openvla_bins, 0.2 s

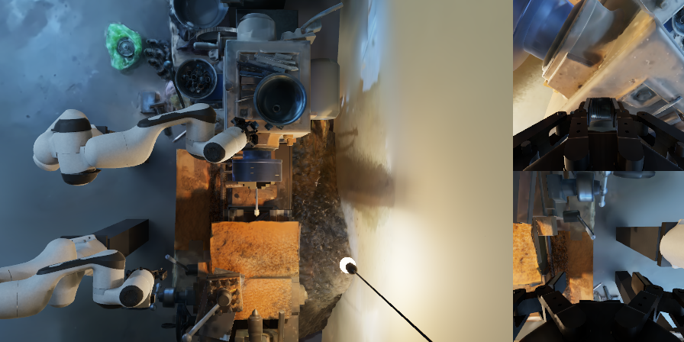R -418 388 1662, -8 -1 100, -100 -2 -8, 85. L -19 -167 1648, 36 -33 87, -63 -77 -3, 24. Camera 1981, 3 0 -100

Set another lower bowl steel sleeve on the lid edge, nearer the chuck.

128 128 128 128 128 128 255 128 128 128 128 128 128 0
